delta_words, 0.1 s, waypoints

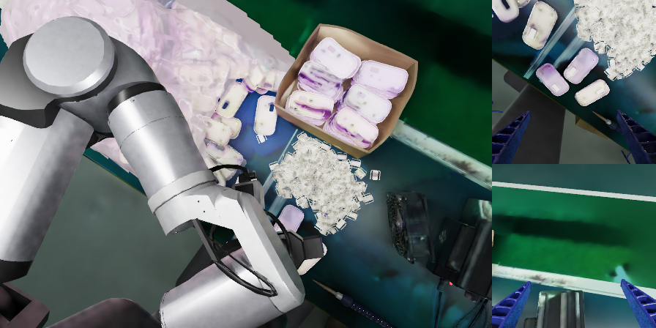R 371 510 -115, 30 57 76, 94 -2 -35, 103. L -69 583 -130, 0 100 0, 98 0 19, 103. Camera 754, -19 98 1, 98 19 0

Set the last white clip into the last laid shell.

done
